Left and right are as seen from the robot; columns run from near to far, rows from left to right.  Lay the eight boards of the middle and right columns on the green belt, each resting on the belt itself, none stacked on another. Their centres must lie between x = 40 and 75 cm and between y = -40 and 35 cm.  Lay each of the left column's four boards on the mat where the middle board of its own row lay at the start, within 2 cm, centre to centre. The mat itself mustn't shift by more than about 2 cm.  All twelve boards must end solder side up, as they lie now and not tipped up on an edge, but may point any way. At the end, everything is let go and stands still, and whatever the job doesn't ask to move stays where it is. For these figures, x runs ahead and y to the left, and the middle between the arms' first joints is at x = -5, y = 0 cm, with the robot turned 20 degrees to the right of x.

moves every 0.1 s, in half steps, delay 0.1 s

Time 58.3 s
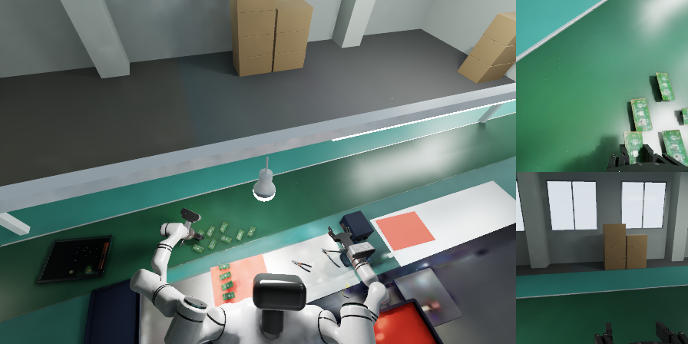C552 R601759375477528593597500524065e590749258 L427809382513593535593501463027e418724300

L498542516
L508532501
L504518499
L503506504500500500515
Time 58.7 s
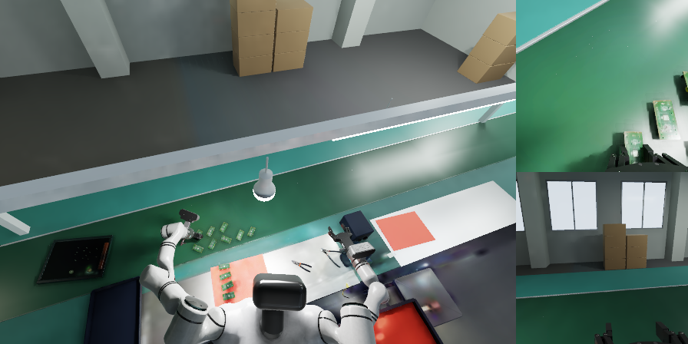C552 R601759375477528593597500524065e590749258 L427814383514593535593500464027e421726303

L500502502500500500515
L502500502500500500513
hold
hold
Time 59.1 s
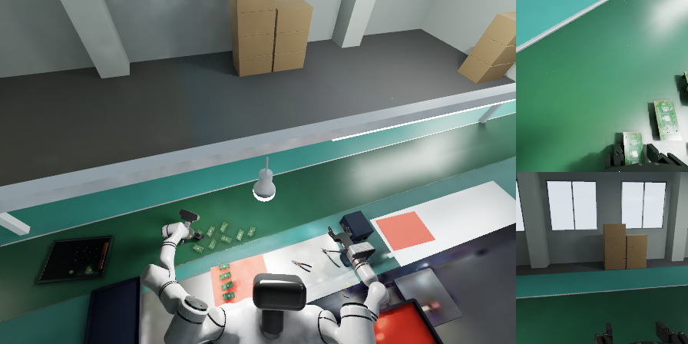C552 R601759375477528593597500524065e590749258 L427814383513593535593500464040e421725303

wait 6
L498478500
L498458502
L511450480500514502500
L528452456500530502500
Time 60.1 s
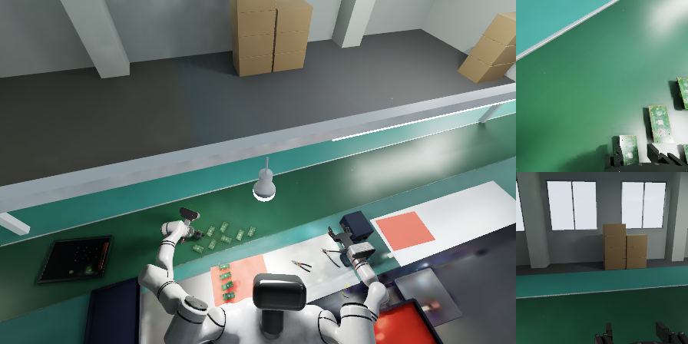C552 R601759375477528593597500524065e590749258 L429807383515592535592500460040e419725300

L555474418498550500500
L572492395498564500500
L583504382496568499496
L581504386498566498500
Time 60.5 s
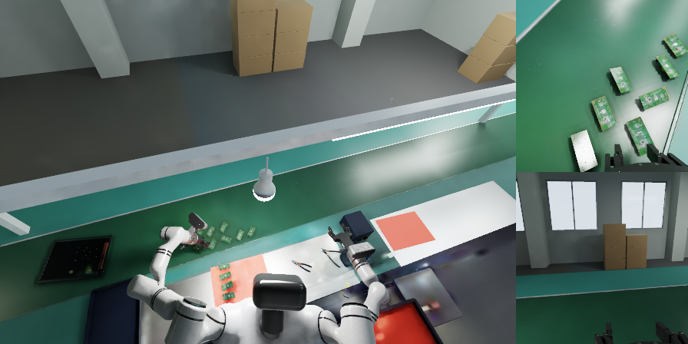C552 R601759375477528593597500524065e590749258 L444804364528593525566501425040e414725292

L582504390498566500500
L582502392498566500500
L563500417500550500500e505516481
L544502439500536500500e508516487
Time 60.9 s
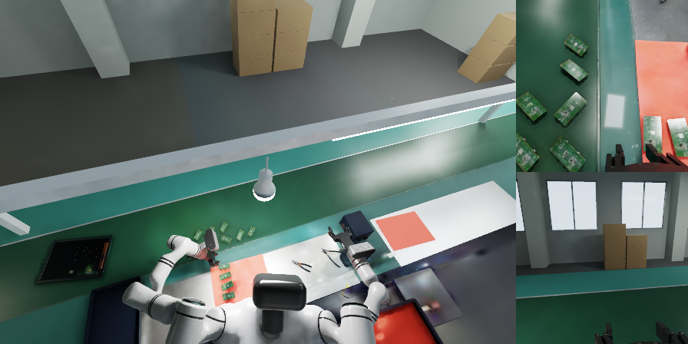C552 R601759375477528593597500524065e590749258 L461804344536593511527501404037e412726286

L522504469498518500500
L507500489
hold
hold
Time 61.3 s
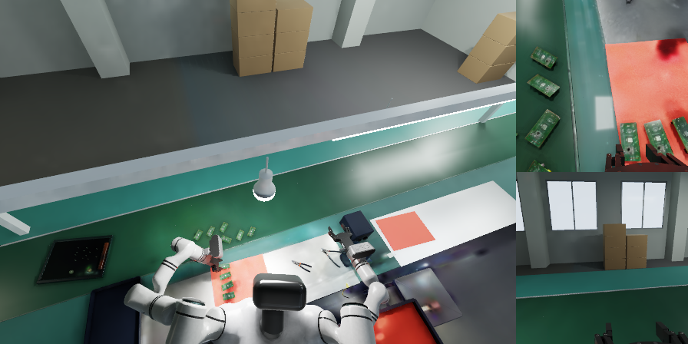C552 R601759375477528593597500524065e590749258 L464804340537593507519500402037e413728286

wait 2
L506512501
L516524502500498500500
L518526502
L512522502
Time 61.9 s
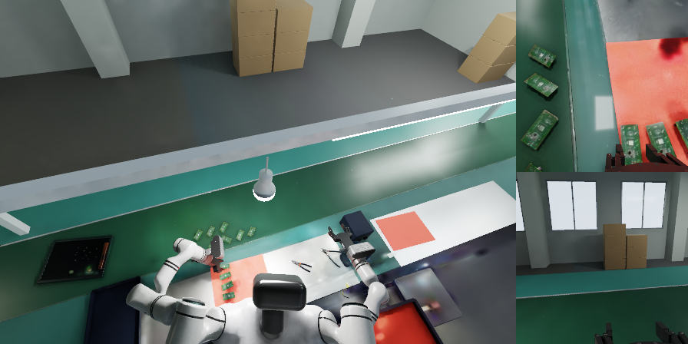C552 R601759375477528593597500524065e590749258 L466808340537593507520500402037e415730286

L508520503
L510518503
L510518503
L508518501
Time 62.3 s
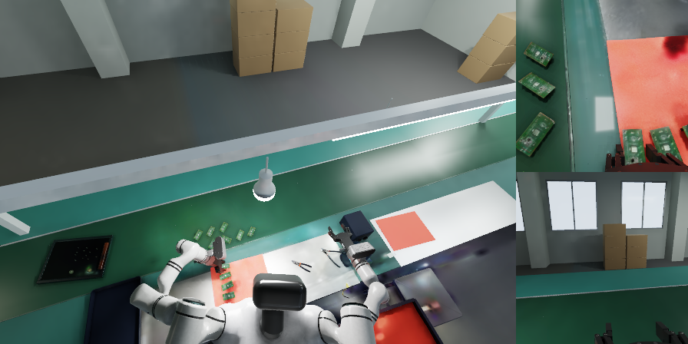C552 R601759375477528593597500524065e590749258 L467811340537593507520500402037e416731286

L504510499500500500463
L502504500500500500463
L500502500500500500474
L500502500500500500474
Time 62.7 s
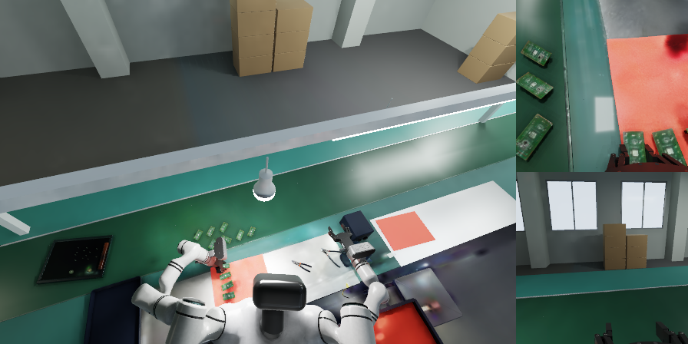C552 R601759375477528593597500524065e590749258 L468812340537593507520500402027e417732286

L500502500500500500474
L500490500
L500476500
L502460502
L500454502
L500472500
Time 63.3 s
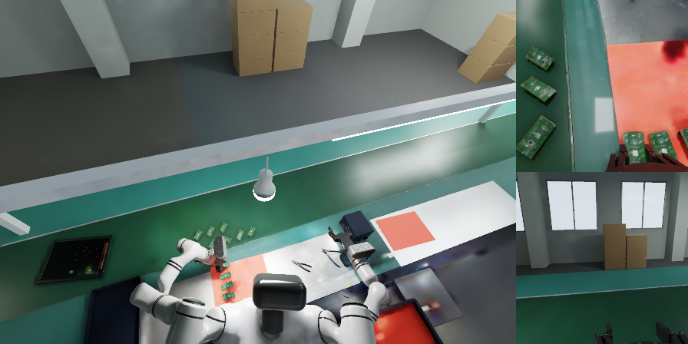C552 R601759375477528593597500524065e590749258 L468806341537593507520499402027e416730287

L498490500
hold
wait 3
L525498503500496500490
L547496508500494500490
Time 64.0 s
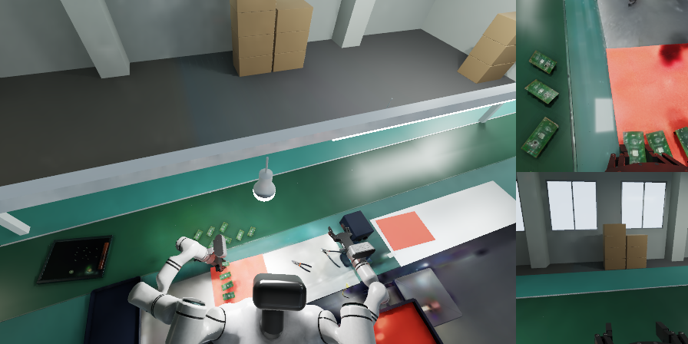C552 R601759375477528593597500524065e590749258 L470805341536593508523499403027e417731289

L584506511502492498490
L603516516502488500490
L576528510
L535534507
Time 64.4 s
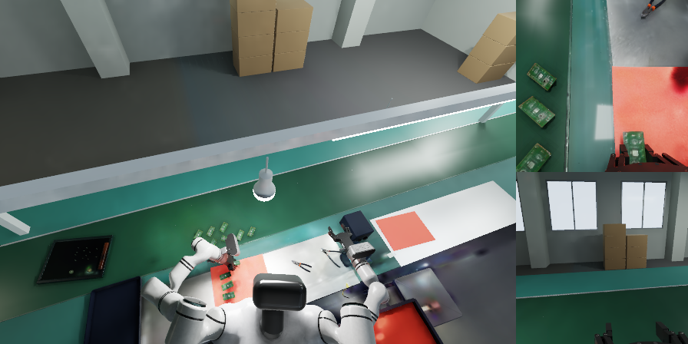C552 R601759375477528593597500524065e590749258 L485807343536593511528500404027e423734292

L502534502
L502520498
L500510498500500498514
L500504498500500500511
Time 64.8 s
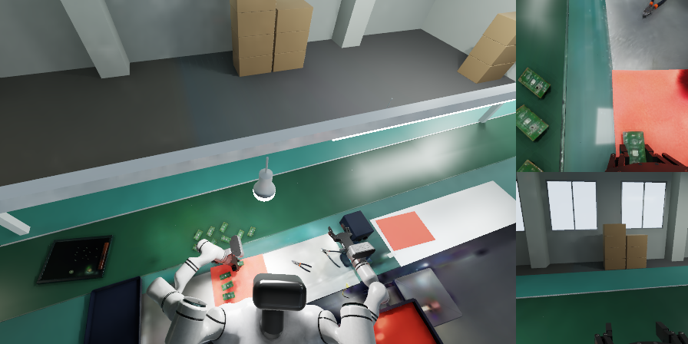C552 R601759375477528593597500524065e590749258 L485812343536593511528500404032e425736292

L500502500500500500509
hold
hold
hold
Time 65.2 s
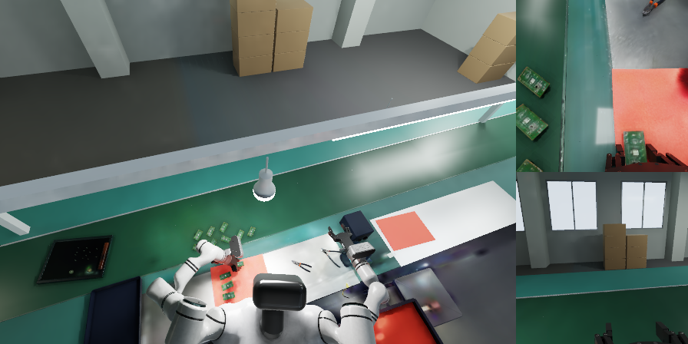C552 R601759375477528593597500524065e590749258 L485812343536593511528500404036e425736292

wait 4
L500478500
L500458500
L480456485500496500500
L457468466500494500500
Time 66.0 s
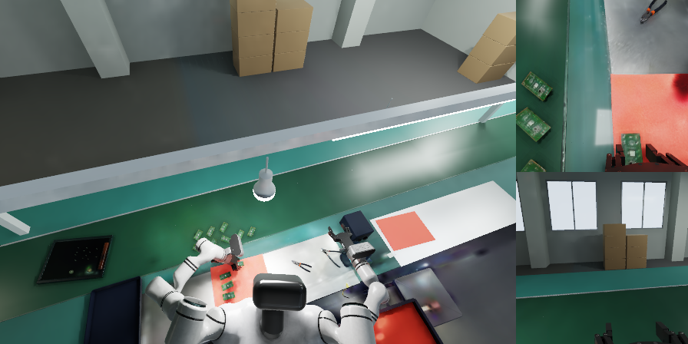C552 R601759375477528593597500524065e590749258 L484805341537592511529500404036e421735287

L425486442498488502500
L412496431498484502500
L423504440498486502500
L443504455500490500500
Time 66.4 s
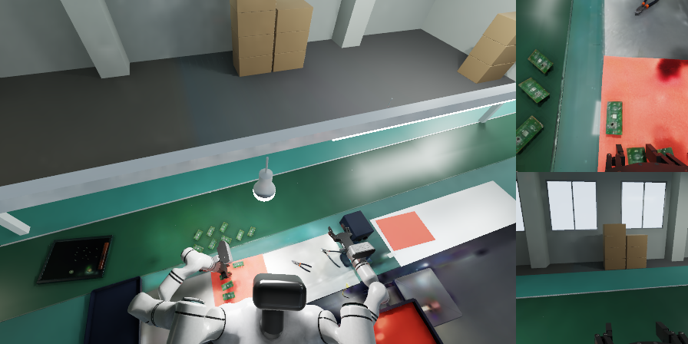C552 R601759375477528593597500524065e590749258 L470804330535593514537500407036e415732276

L473502478
L489502491
hold
hold
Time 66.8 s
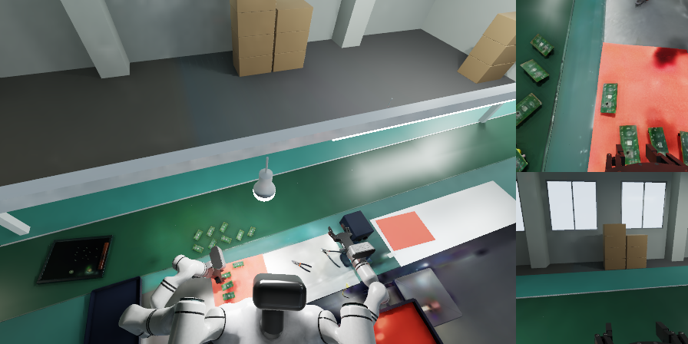C552 R601759375477528593597500524065e590749258 L467804328535592514538500408036e413731270

hold
L502510502
L506520503
L508526501
L508522503
L506520503
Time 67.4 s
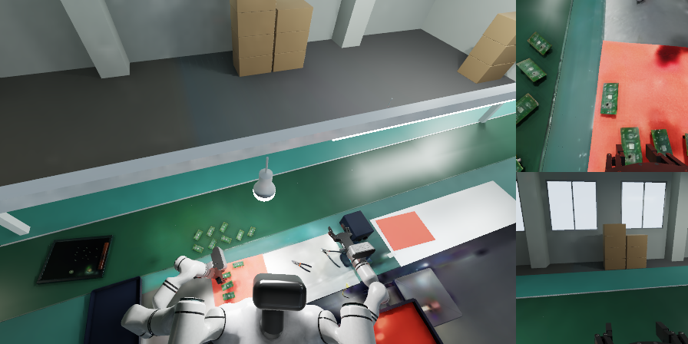C552 R601759375477528593597500524065e590749258 L469808329535592515538500408036e415733270

L506520503
L506518503
L508518503
L505510503500500502463
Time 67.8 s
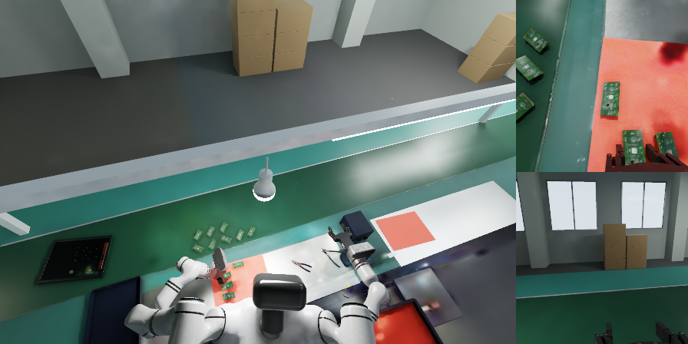C552 R601759375477528593597500524065e590749258 L470812329535592515538500408036e416734271

L502504502498500502463
L500500500500502500474
L500502500500500500474
L498502498498498500474
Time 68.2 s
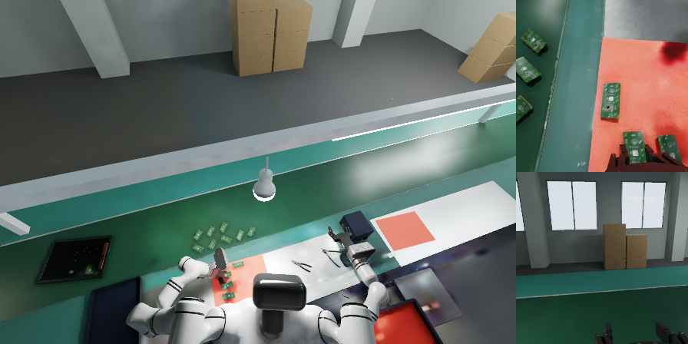C552 R601759375477528593597500524065e590749258 L470812329535593515538500407027e417735271

L498490498
L500476500
L500462502
L500456500
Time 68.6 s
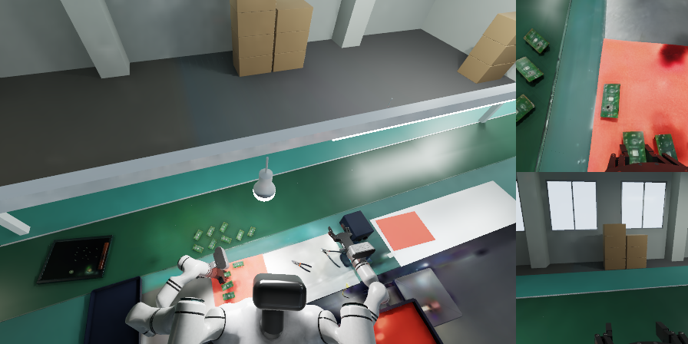C552 R601759375477528593597500524065e590749258 L470808329535593514539499408027e416734272

L500472500
L498492500
hold
hold
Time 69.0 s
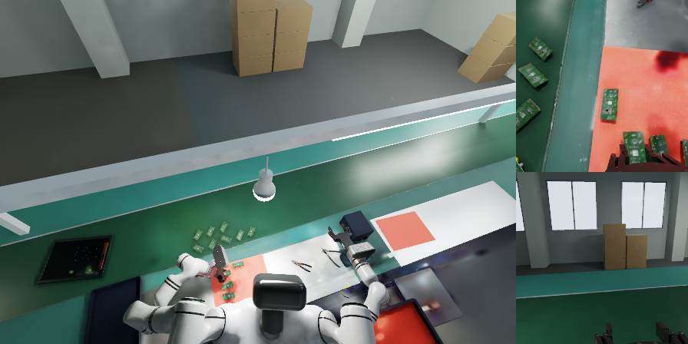C552 R601759375477528593597500524065e590749258 L471805329534593514538500407027e416734275

hold
L525498505500506500490
L547496508500510500490
L585504515502514500490
L605516518502518500490
L578528511502514498490
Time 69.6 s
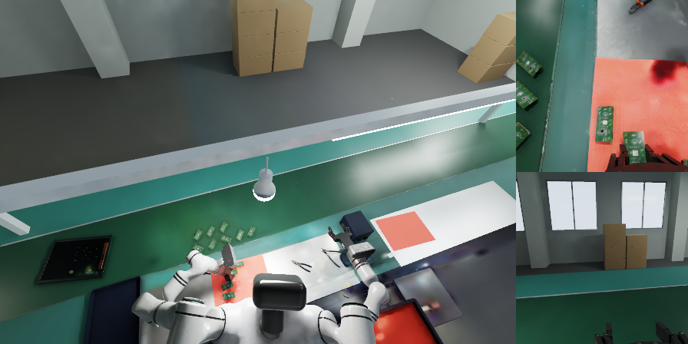C552 R601759375477528593597500524065e590749258 L486807332536593511529500404027e421737281

L533536506
L502532502
L502518500
L502508500500500500514
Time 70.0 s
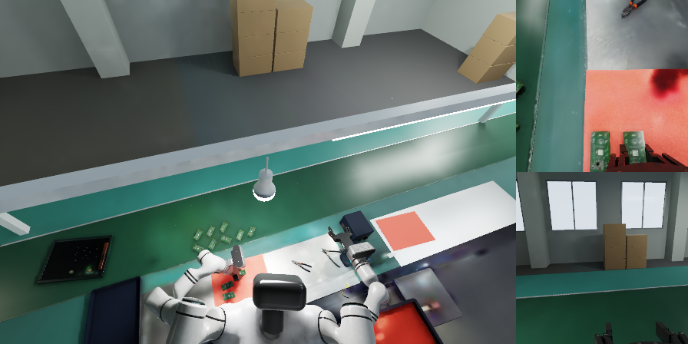C552 R601759375477528593597500524065e590749258 L488812332536593511528500404027e425739284

L502504500500500500511
L500502500500500500509
hold
hold
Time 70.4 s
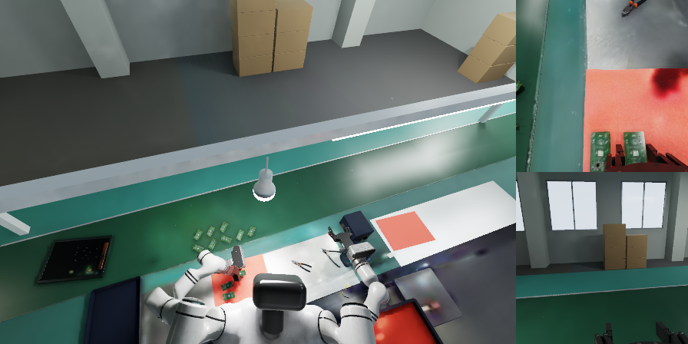C552 R601759375477528593597500524065e590749258 L488812332536593511528500404036e424739283

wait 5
L500478500
L500458500
L482456484500494500500
L459466465500490500500
L431486441498482502500
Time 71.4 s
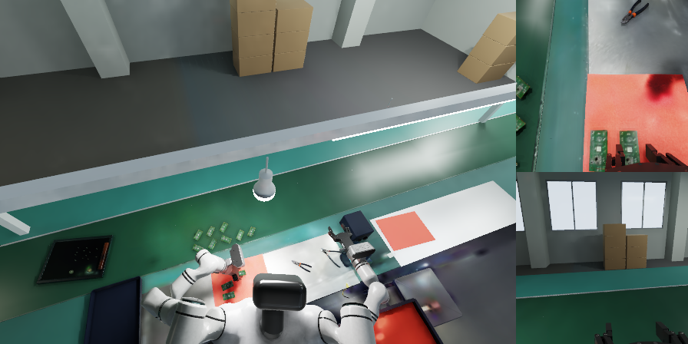C552 R601759375477528593597500524065e590749258 L485804329536592512531500405036e421737278

L415496429498474502500
L427502437498478500500
L445504455500484500500
L475500477500490500500
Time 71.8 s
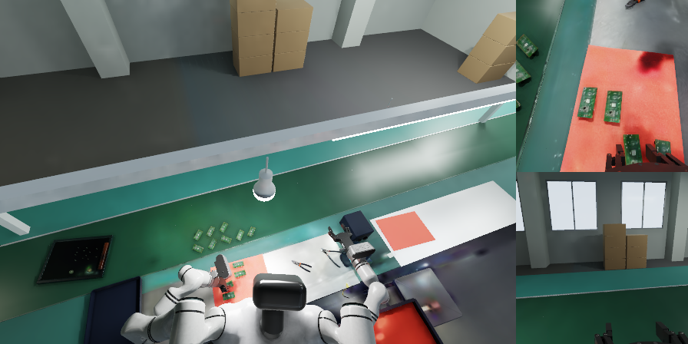C552 R601759375477528593597500524065e590749258 L471804317534593517545500411036e416733262

L491500491
hold
hold
hold
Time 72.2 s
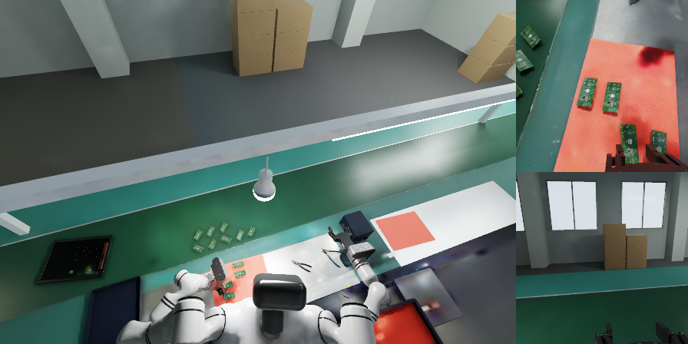C552 R601759375477528593597500524065e590749258 L471804316533593517546500411036e416732258

L505510503
L509520505
L511524505
L511520505
L509520505
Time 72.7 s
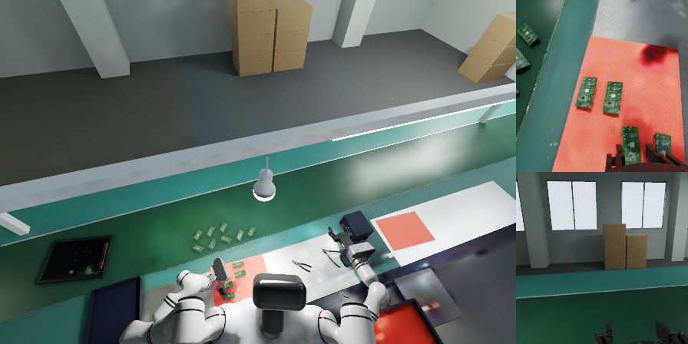C552 R601759375477528593597500524065e590749258 L472809317533593517546500411036e417734258

L509518505
L509516505
L509516505
L505510503500502500463
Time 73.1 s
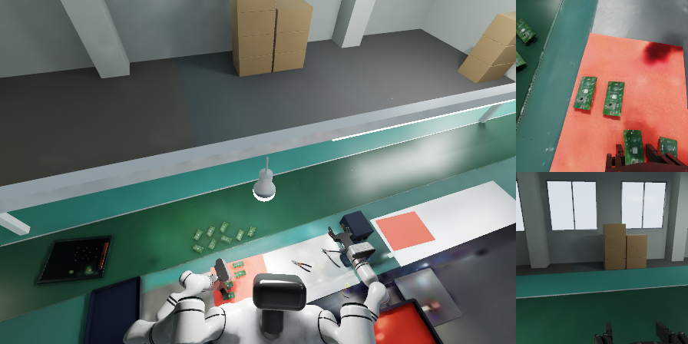C552 R601759375477528593597500524065e590749258 L474812318533593517546500411032e419736259

L502504502500502500463
L502500500500500500474
L502500500500500500474
L502500500500500500474
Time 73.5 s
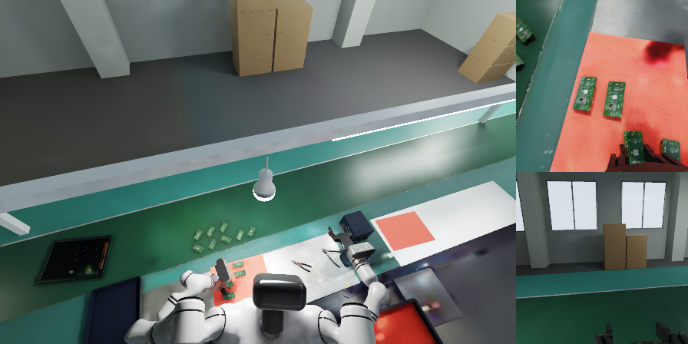C552 R601759375477528593597500524065e590749258 L474812318533593517546500411027e419736259

L500488500
L500476500
L500462502
L500456500
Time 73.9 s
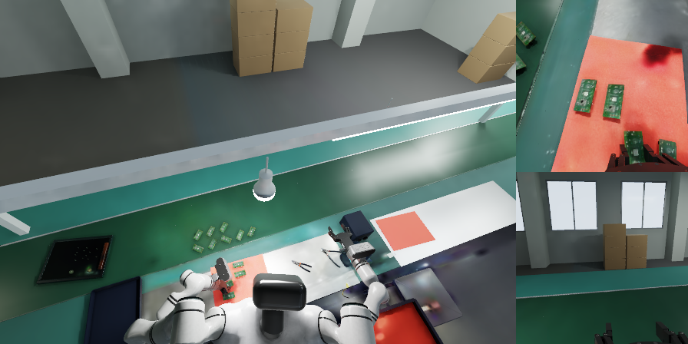C552 R601759375477528593597500524065e590749258 L474808318533593517546500411027e418735260

L500472500
L498492500
hold
hold
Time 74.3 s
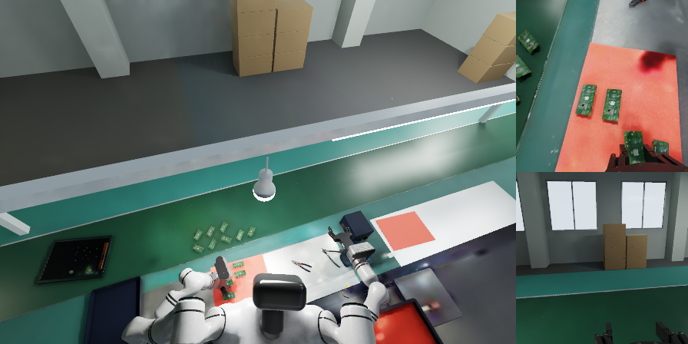C552 R601759375477528593597500524065e590749258 L475805318533593517545500411027e418736264

hold
L523498505500506500490
L550496509500514500490
L591504518502526498490
L614512523502532500490
L583526517502522498490
